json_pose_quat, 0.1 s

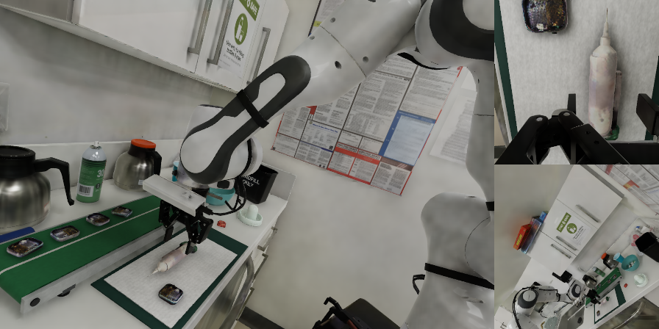R 482 232 61, -1 0 -100, 90 43 0, 63. Camera 35 532 432, 69 -69 -23, -63 -72 29
{"arm": {"position": [0.482, 0.232, 0.061], "rotation": [0.003, -0.532, -0.847, 0.001], "gripper": 0.063}}

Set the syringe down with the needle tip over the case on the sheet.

{"arm": {"position": [0.483, 0.231, 0.060], "rotation": [0.002, -0.533, -0.846, 0.002], "gripper": 0.062}}
